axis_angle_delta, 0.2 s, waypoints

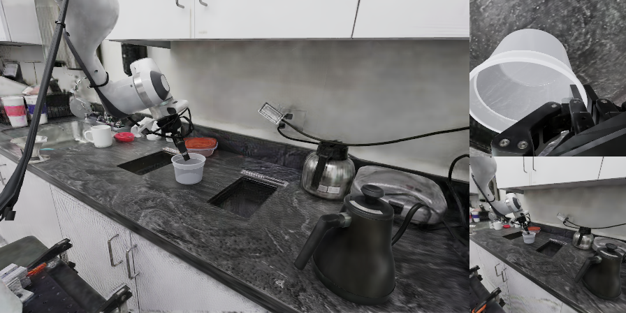R 603 67 66, 29 -24 -93, 62 79 -1, 9. Camera 2 -500 379, 80 48 -35, 53 -85 6

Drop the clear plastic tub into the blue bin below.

position: 0.0 0.0 -0.1; rotation: 0.94 -0.31 0.11 0.8; gripper: 0.0
